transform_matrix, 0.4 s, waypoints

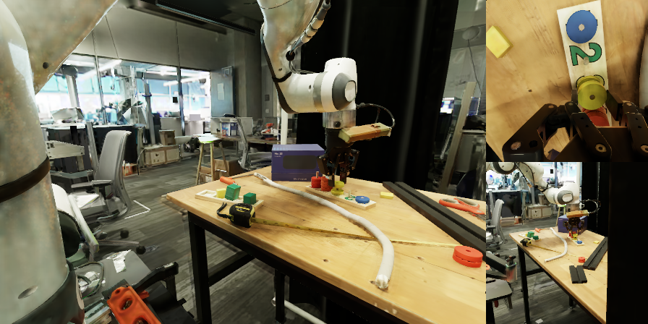R 724 74 50, 9 1 -100, -94 34 -8, 36. Camera 53 -282 267, 63 75 -21, 76 -64 -2
matrix: -0.340 -0.936 0.090 0.724 -0.939 0.343 0.009 0.074 -0.040 -0.081 -0.996 0.050; gripper: 0.036

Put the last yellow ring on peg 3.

matrix: -0.344 -0.935 0.089 0.727 -0.938 0.346 0.011 0.076 -0.041 -0.080 -0.996 0.038; gripper: 0.022
